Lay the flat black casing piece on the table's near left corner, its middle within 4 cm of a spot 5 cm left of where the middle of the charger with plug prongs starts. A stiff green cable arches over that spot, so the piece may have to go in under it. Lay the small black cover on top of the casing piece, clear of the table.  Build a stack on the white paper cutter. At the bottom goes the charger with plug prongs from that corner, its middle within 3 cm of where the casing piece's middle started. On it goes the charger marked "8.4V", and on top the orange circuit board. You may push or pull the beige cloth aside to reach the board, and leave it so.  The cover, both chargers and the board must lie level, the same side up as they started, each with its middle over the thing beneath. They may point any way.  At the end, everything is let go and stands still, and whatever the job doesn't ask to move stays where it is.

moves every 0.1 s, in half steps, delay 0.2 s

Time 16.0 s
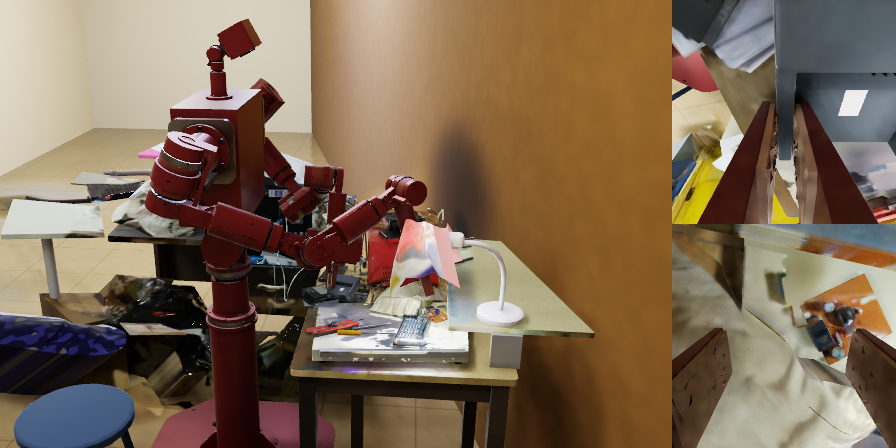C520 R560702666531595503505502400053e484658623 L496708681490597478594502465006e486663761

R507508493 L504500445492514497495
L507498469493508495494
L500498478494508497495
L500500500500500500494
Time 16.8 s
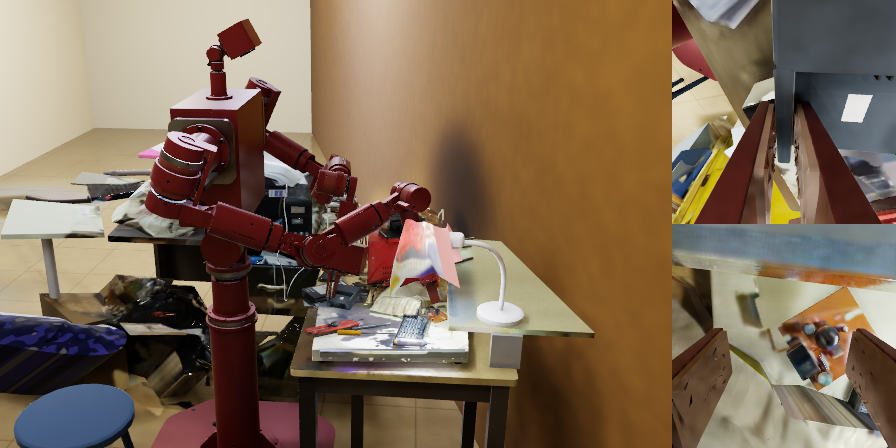C520 R563705664532595500498501400053e484657624 L496710676481596480593511464007e501644760

L500494482495506494494
L500494484496506496494
L500494484494506497494
L500494482494506497494
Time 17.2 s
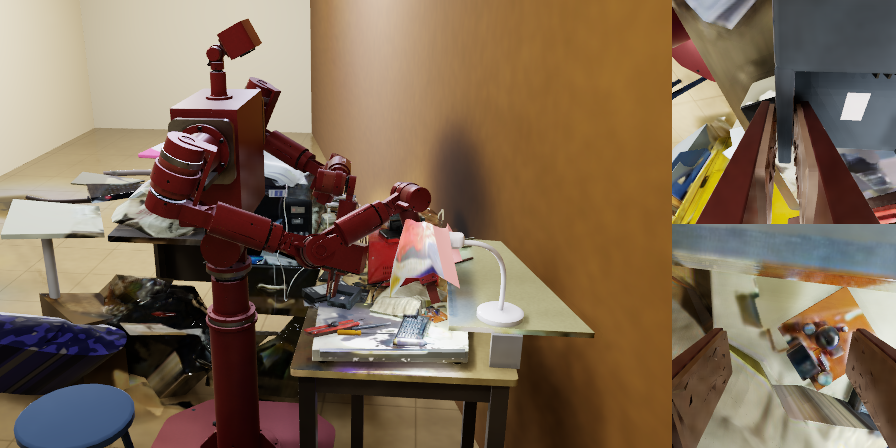C520 R563705664532595500498501400053e484657624 L496709675482596480592510463007e501644760

L501496488
L499496494
hold
hold
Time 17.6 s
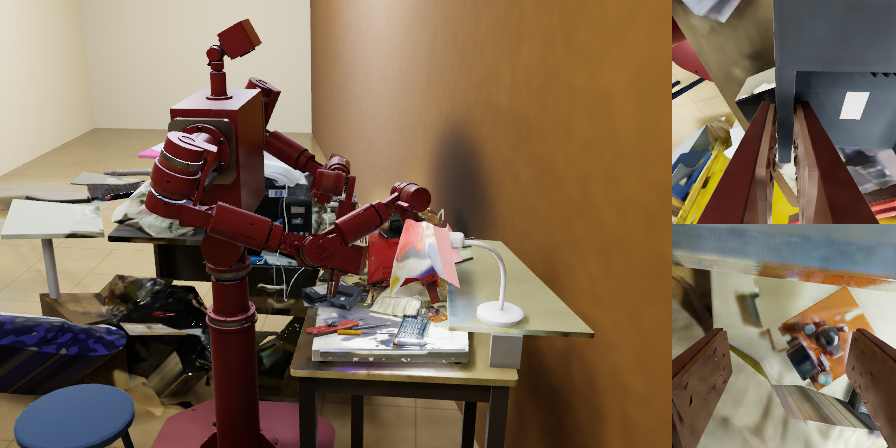C520 R563705664532595500498501400053e484657624 L496709674483596479592508461007e501644760

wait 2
L502494496500500498495
L501490492
L503488488498500496495
L502488484495502494495
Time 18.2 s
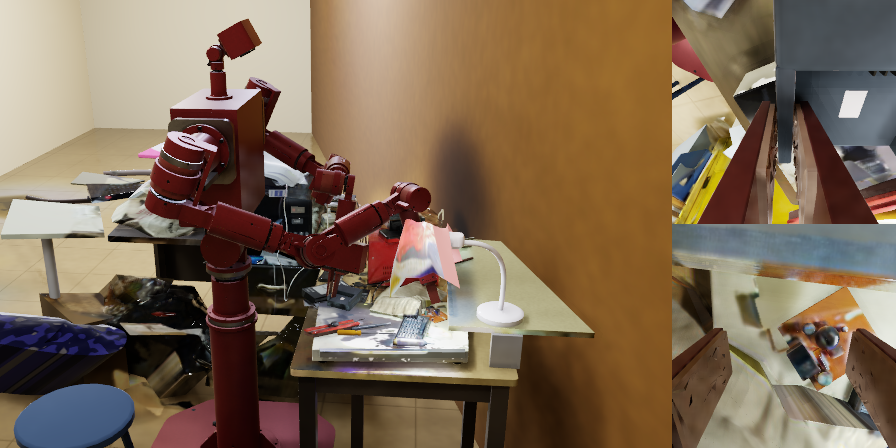C520 R563705664532595500498501400053e484657624 L496708673483596478592507461006e501644759

L504496481495502494495
L504502481496500496495
L502504484496500496495
L502502486496500496495
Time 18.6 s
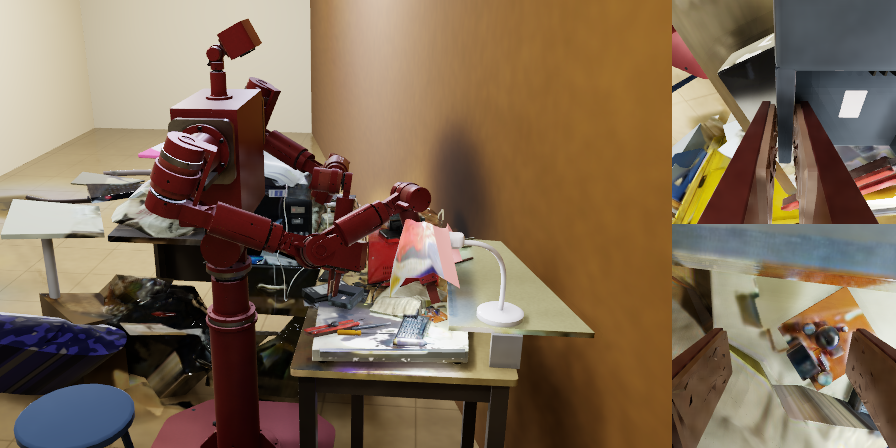C520 R563705664532595500498501400053e484657624 L497706669486596476592503460007e500643758

L501500492
hold
hold
hold
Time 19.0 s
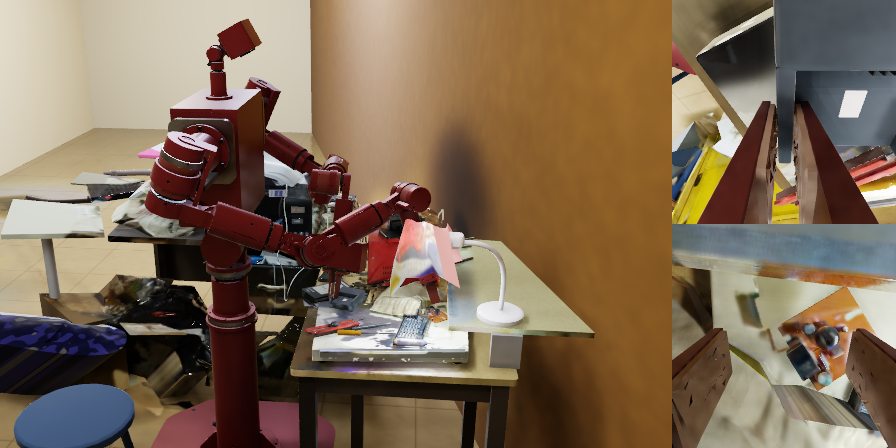C520 R563705664532595500498501400053e484657624 L498706667488596473592500460007e499644757

L500506500
L500512500
L500512500
L500512500
L500506500
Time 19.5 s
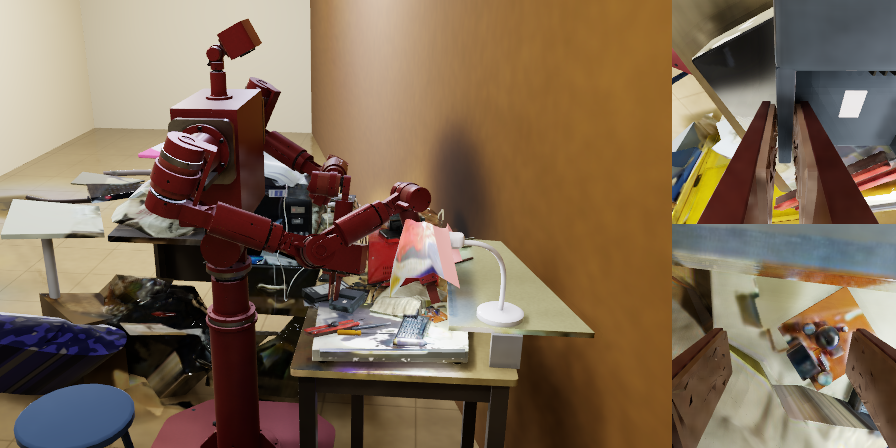C520 R563705664532595500498501400053e484657624 L498708667488596473592500460007e499644757

hold
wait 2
L500500500500500500527
L500500500500500500527
L500500500500500500508
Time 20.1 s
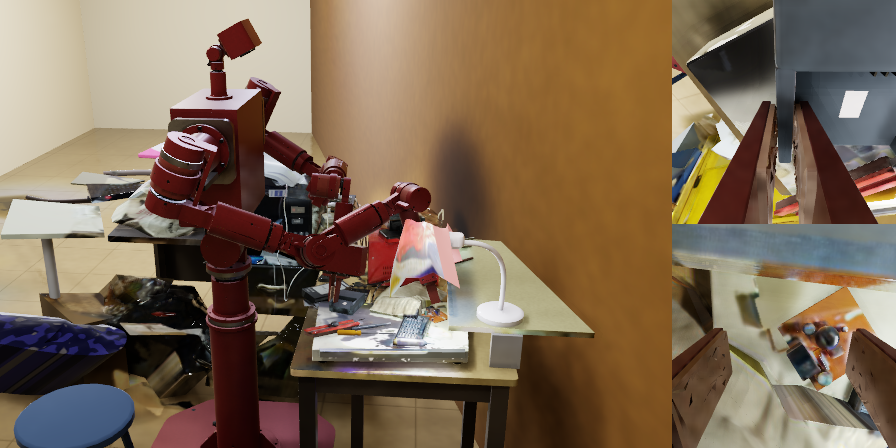C520 R563705664532595500498501400053e484657624 L498709667488596473592500460015e499645757

hold
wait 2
L502488504
L503474508
L505470513499518492540
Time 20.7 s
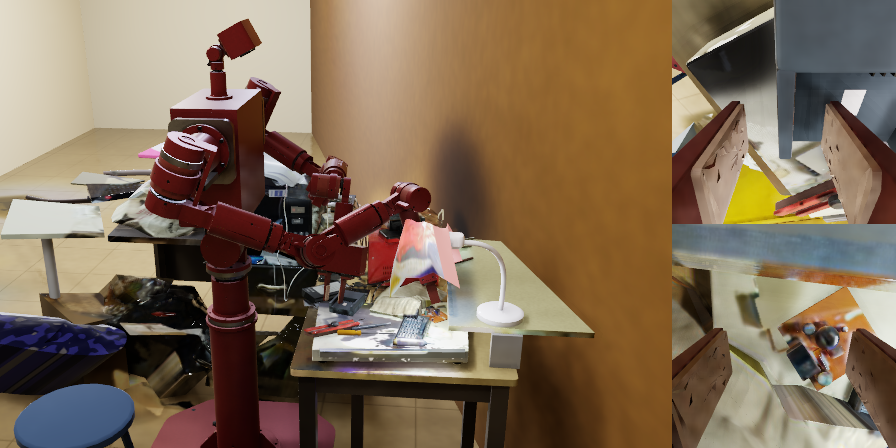C520 R563705664532595500498501400053e484657624 L498709667488596473592500460033e499645757

L508472521497536486540
L509480531496560478516
L512488537495580472500
L514492537495584470500
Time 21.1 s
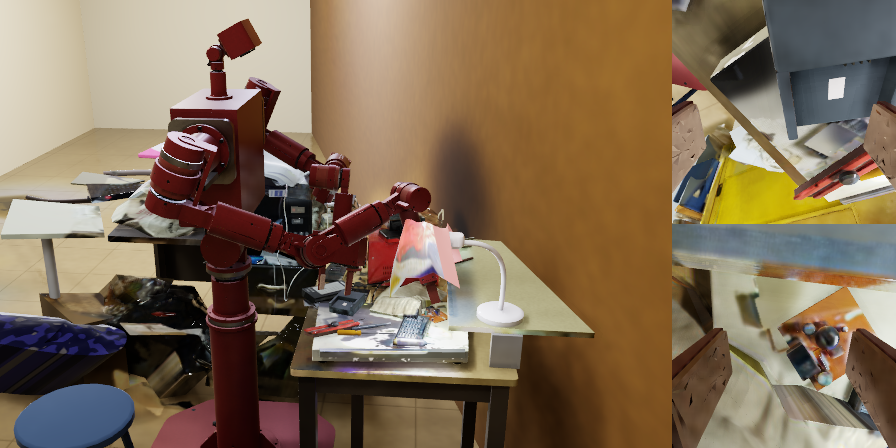C520 R563705664532595500498501400053e484657624 L498703670490596474580492441073e502643760

L516496538495586468500
L516500536495588468500e526480539
L518504536497588468500e526478539
L520508538499588468500
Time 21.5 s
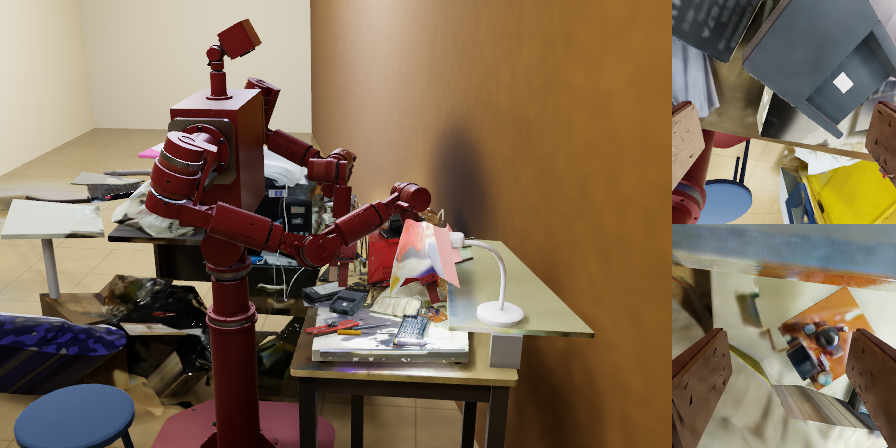C520 R563705664532595500498501400053e484657624 L501702678495597474522476406074e506641768

L518508536501588468500
L520510534501586470500
L520512532503588470500
L520514534505588467500e507502531
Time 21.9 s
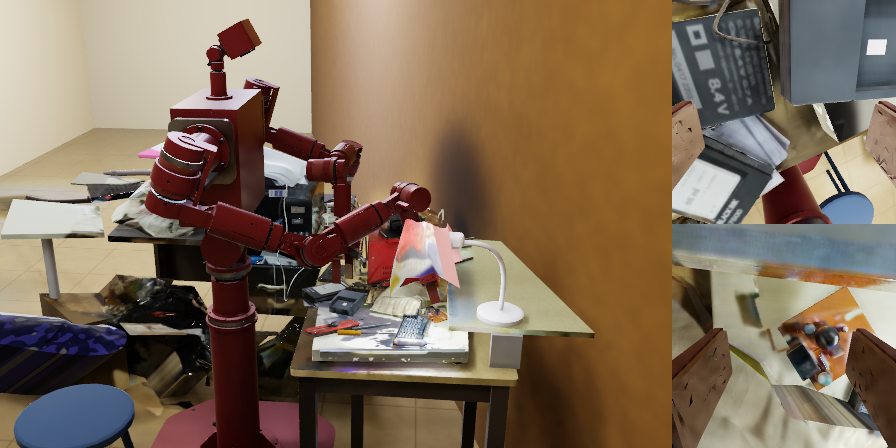C520 R563705664532595500498501400053e484657624 L505703686501597474451478416074e511637776

L520516532505586467500e503508530
L517520530507584469500
L519522530509584471500
L516518522509570475500
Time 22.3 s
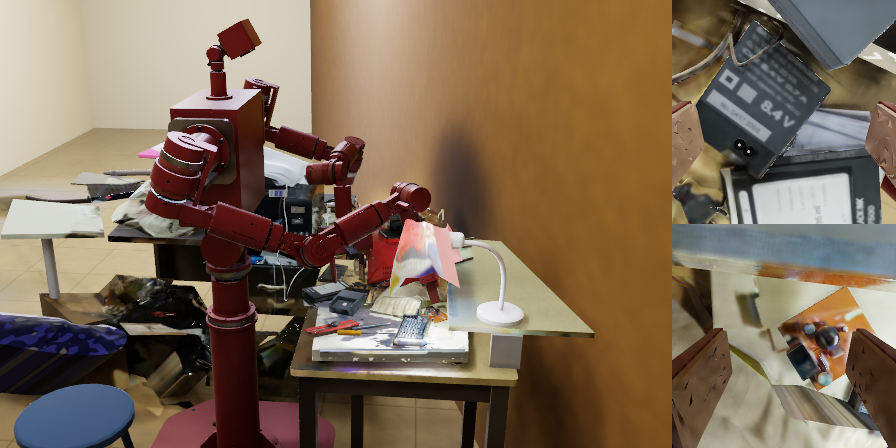C520 R563705664532595500498501400053e484657624 L509707693507596474405499468074e513636782

L514514519508554479500e502500514
L509508513504538485500e499508512
L505506508503520492500
L502502504502508496500
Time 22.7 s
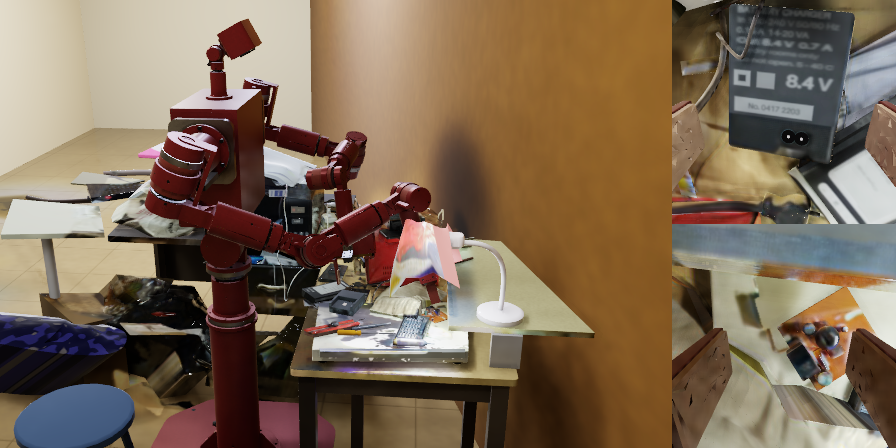C520 R563705664532595500498501400053e484657624 L512710698512596475403517518074e515633786

hold
hold
hold
L501512494
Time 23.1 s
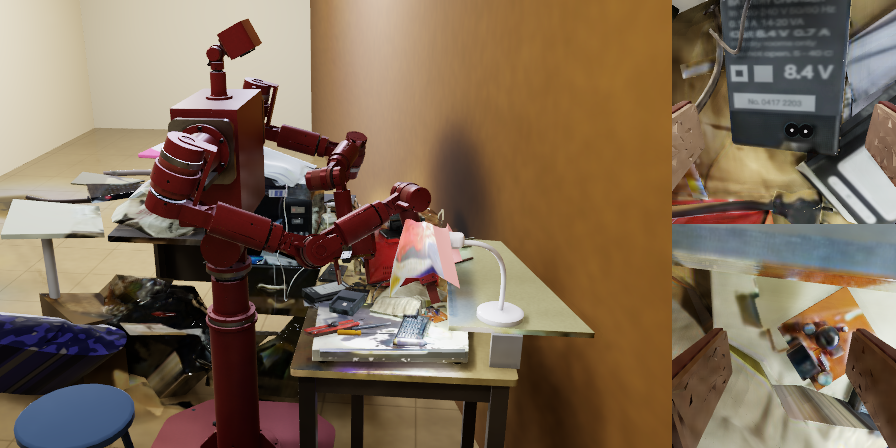C520 R563705664532595500498501400053e484657624 L512711699513596475405519524074e515634786

L503522488500498500500
R501506492500498502493 L503528488
R500512484500498504493 L501532490500500504500
R502518482501498506500 L507522493503500510500
R502520482 L512512497503498514500
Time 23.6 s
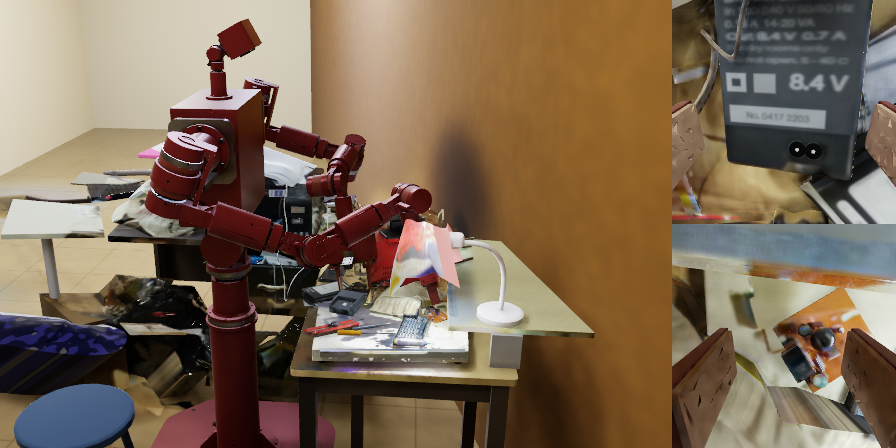C520 R563706662531595500498500400048e484657624 L513715697513596476405519523074e514636785

R501520490e493508507 L508510497504498520500
R502522496e491508513 L504508498505500524500
R500522500 L500510496504500516500
R500518500 L500514496503500508500
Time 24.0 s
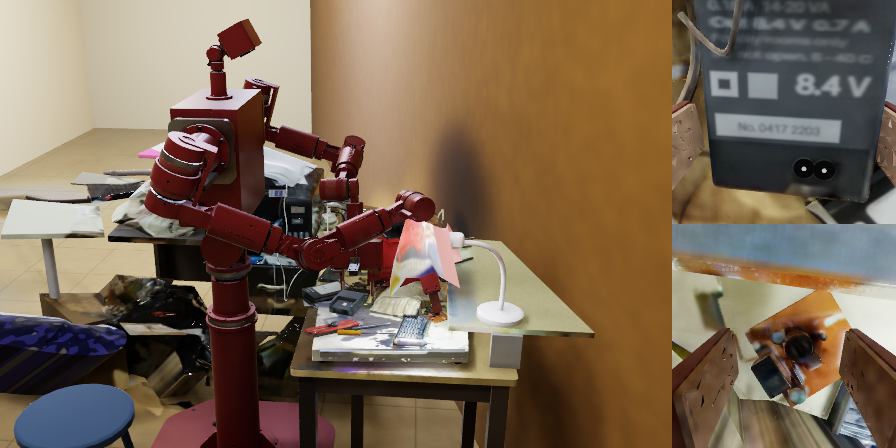C520 R563710659529596500499501400047e484658623 L515719696501598479403506523074e513636782

R500510500498498502460 L502510498500500504460e494514497
R500502500498498502460 L500502500500500502460e496512502
R500500500500500500469 L498500500500500500460
R500500500500500500469 L498500500500500500460
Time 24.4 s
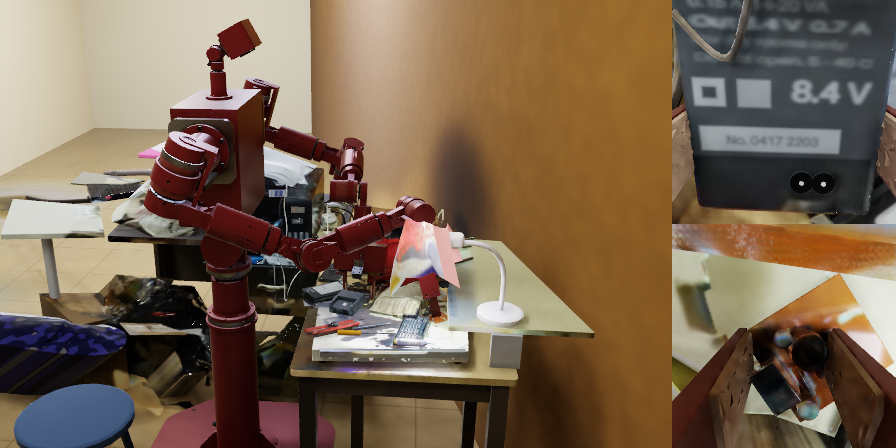C520 R563713659528596500500500400032e483659624 L515721695495598480403500523069e512637780

R500500500500500500469 L500500500500500500460
hold
hold
R502492500 L500494500510500499490
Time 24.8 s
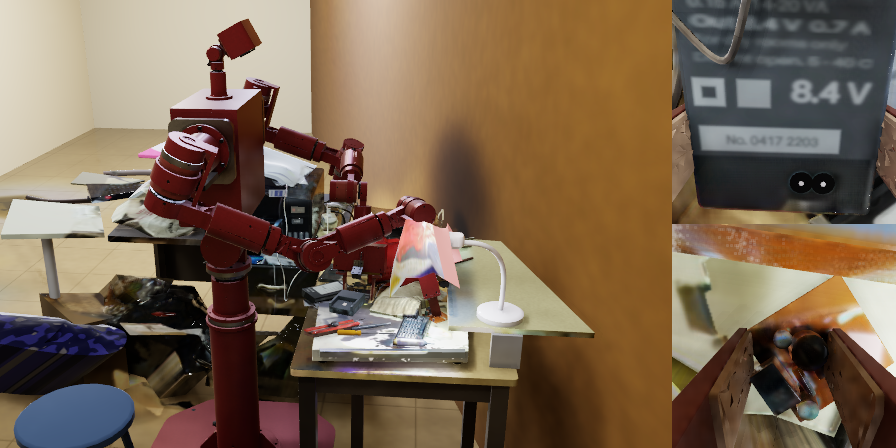C520 R563713659528596500500500400032e483659624 L515721695495598480403500523069e512637779

R504484500 L502488502520500496490
R506484499 L502476502535500490490
R508484499 L504466504549500487490
R504490502 L506468521533502490490
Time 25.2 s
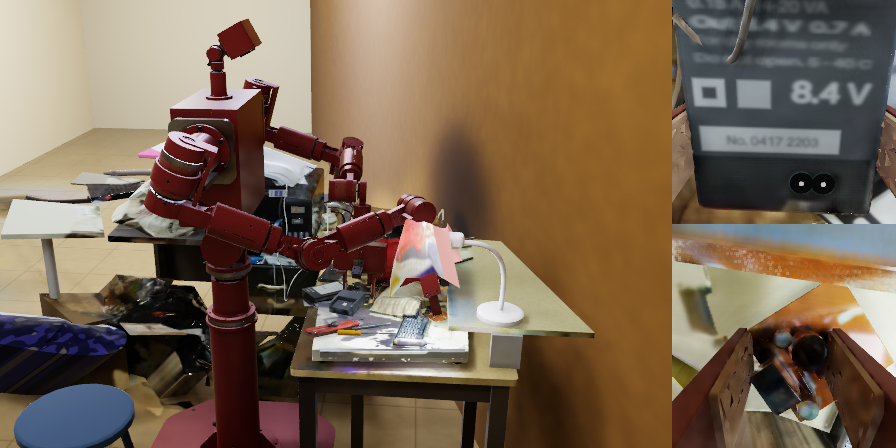C520 R564712659528596500500500400032e483658624 L515719696498600491403500523069e511634773

L512472541512500497490
L514484539
Re493504511 L511490527e511506527
Re493504511 L505496513
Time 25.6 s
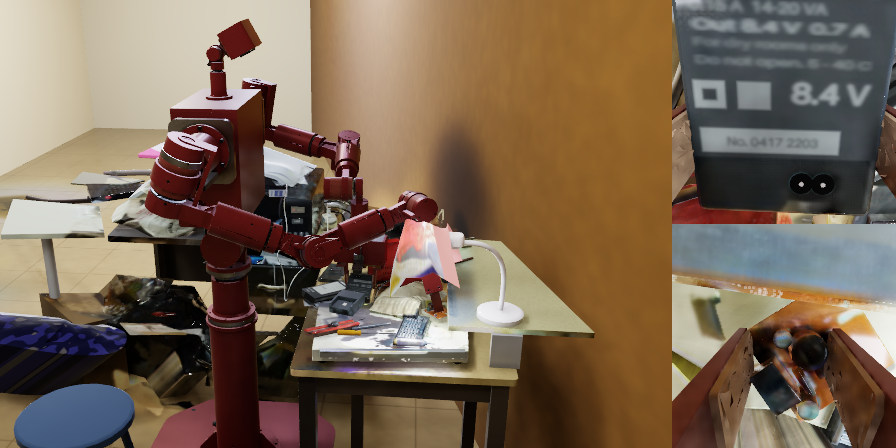C520 R565710659528596500500500400032e484657624 L517713702503599512403500523069e509627763

hold
hold
hold
hold
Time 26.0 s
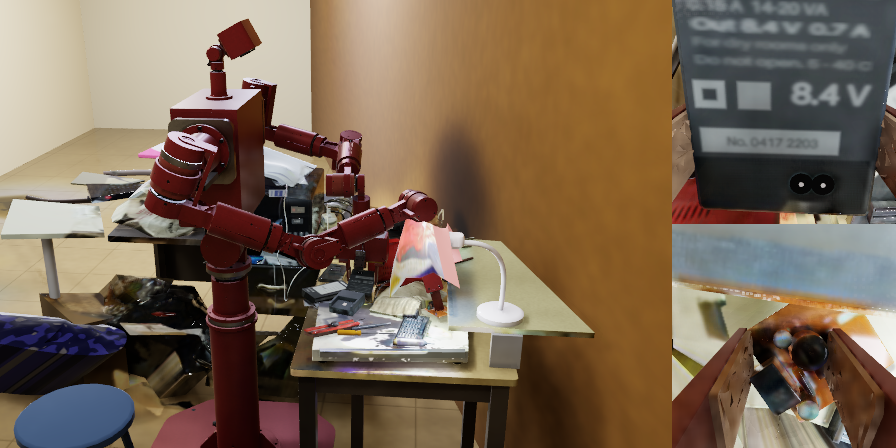C520 R565709659528596500500500400032e484657625 L518712704503599512403500523069e511628766

hold
hold
L496484502498500500490
L497470506494500501490
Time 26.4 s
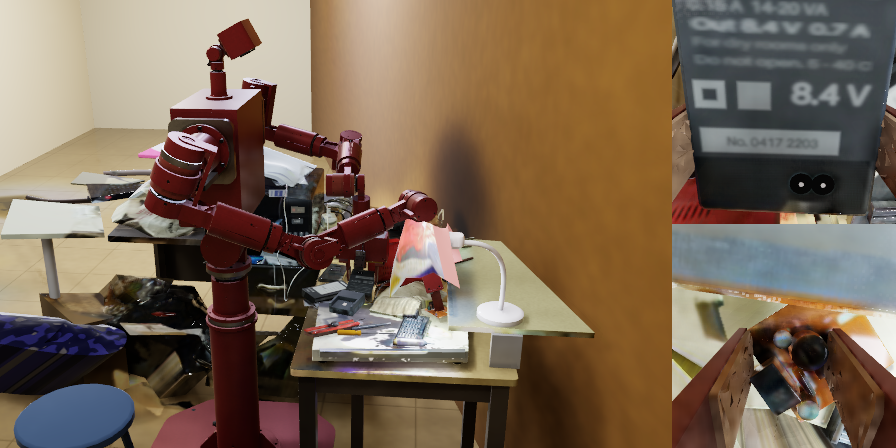C520 R565709659528596500500500400032e484657625 L518712704503599512403500523069e511628766

L490446485486502503490
L482424462480504504490
L475440422477504507490
L468464391475504507490
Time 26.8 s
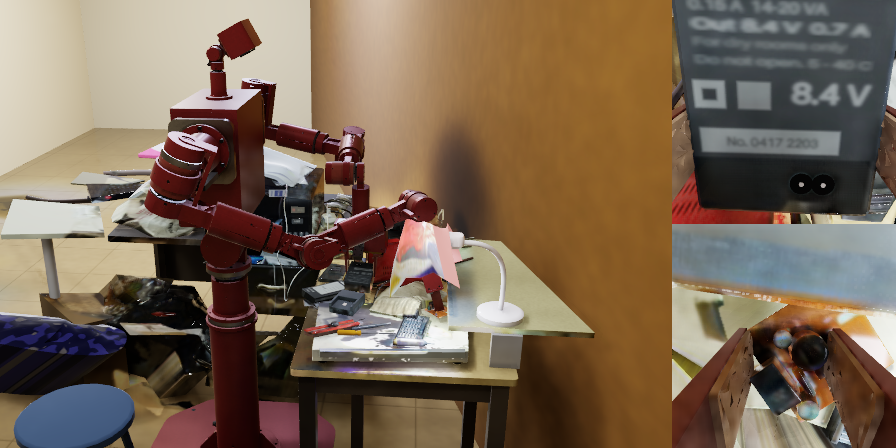C520 R565709659528596500500500400032e484657625 L516703702501600504403500524069e512625769

L468492391477504507490e473524451
L471512401479504506490e469536453
L479522432485500506490
L486526459490500503490
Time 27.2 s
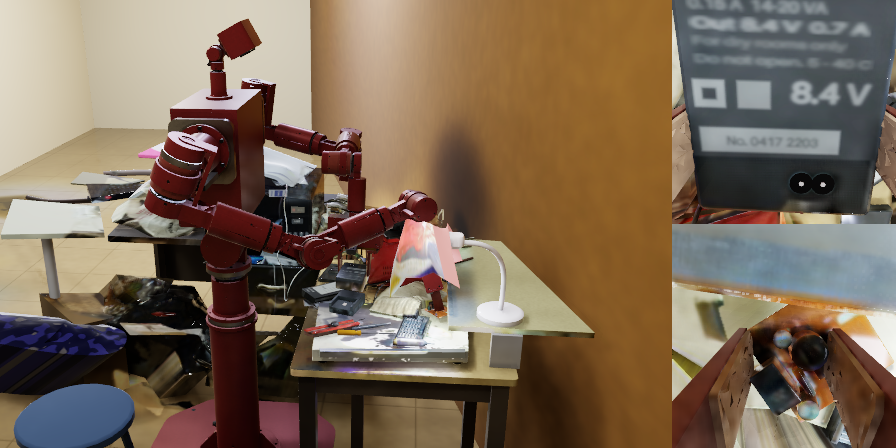C520 R565709659528596500500500400032e484657625 L511697681497599486404500526069e510625763

L494522481
L498518496
L500510500
hold
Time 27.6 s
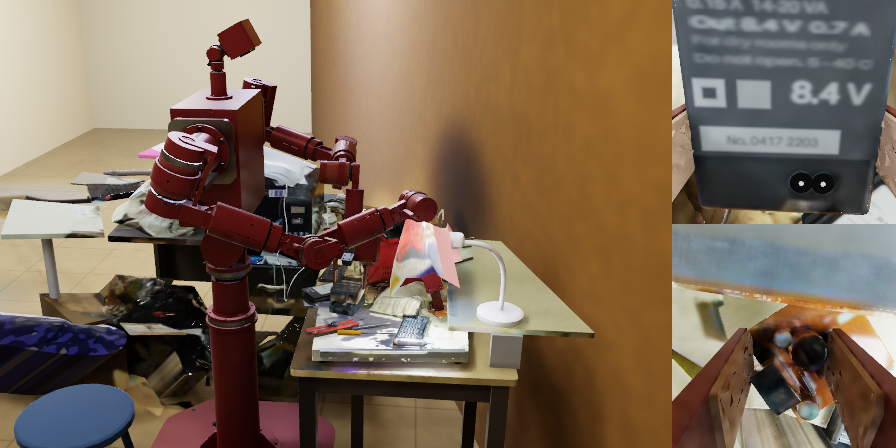C520 R565709659528596500500500400032e484657625 L508702673494598480404500526069e506630759

hold
hold
hold
R502490500506506499490 L500500500500500500514
R502480502514512500490 L500500500500500500506
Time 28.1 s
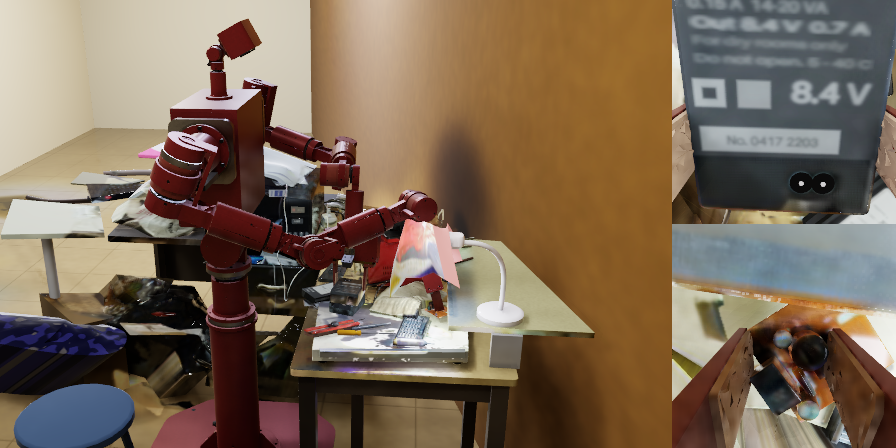C520 R565709659528596500500500400032e484657625 L508703673494598480404500526069e506630759

R503480508515516504490 L500490502
R503484510513516509490 L500478504
R502488514513516511490 L501472508
R500492516513518513490 L501468510
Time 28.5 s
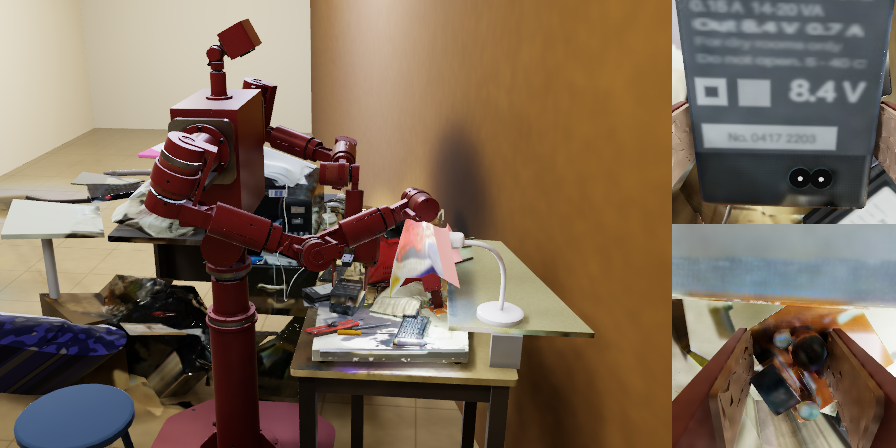C520 R565707660526596506490509401032e485656625 L508702673495598480404500527076e507630759

R498492516513518513490 L494470539502500498500e524476534
R498490514513518511490 L485474568504502498500e533482559
R496490515511520509490 L479480601506500497500
R494488515511522507490 L471486620506498497500
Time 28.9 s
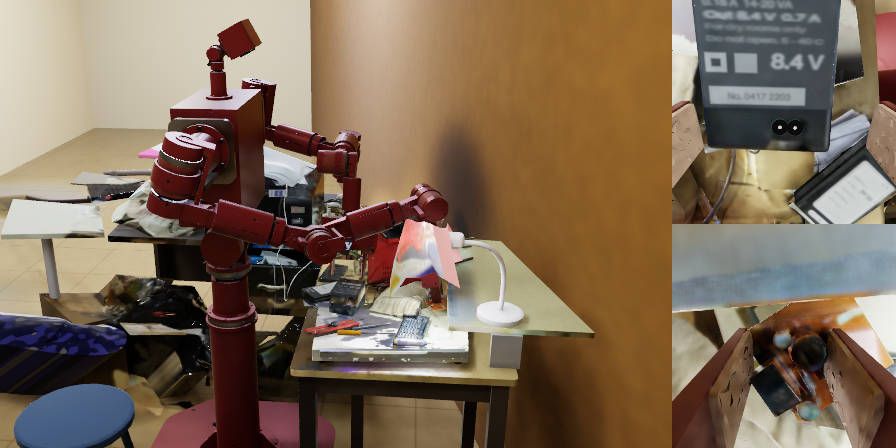C520 R565705663518597513476517405032e487651626 L506695679495598480404501527075e510626765

R493484511509522507490 L473488624506500497500
R491482509507522507490 L469490622506502499500
R487474507503524506490 L473492602506500499500e502532576
R485468506500526504490 L481494585e497538561
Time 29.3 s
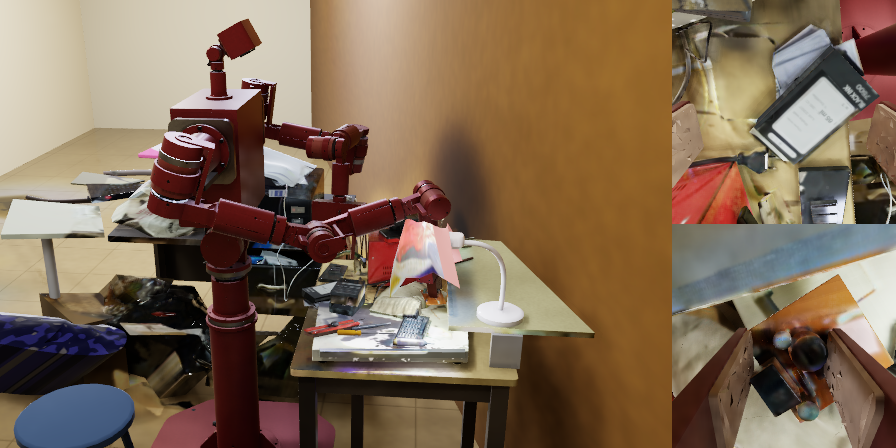C520 R563702666515597518459522412032e488649628 L500692704496599485404501527075e516627784

R470468505498508500490e484518516 L486498554
R454468505496490496490e475532513 L492498533502500500500
R422478508491472491490 L498500514
R399488511489454487490
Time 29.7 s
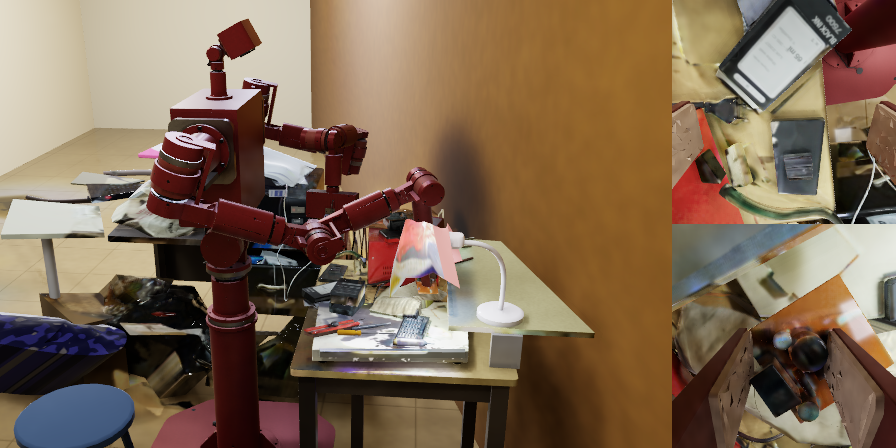C520 R558694667516598516450522416032e485652630 L496691720497599488404500527075e516631796

R385498512487450487490 Le496514496
R385502512484448486490 Le496518496
R385506512485448488490
R387506512485450488490
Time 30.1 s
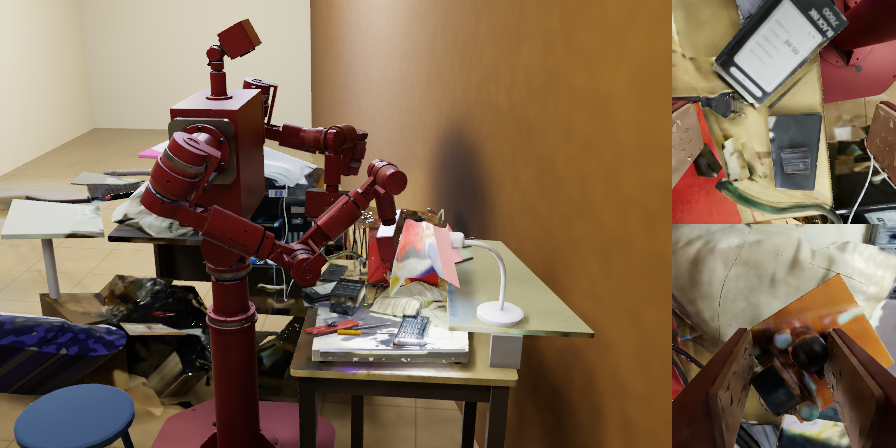C520 R536691670521597513483516403032e476665629 L496691721497599488404500527075e516632797

R401510511485456490490e469536473
R411514510487460491490e477528474
R440518506491472493490
R464522502494484497490
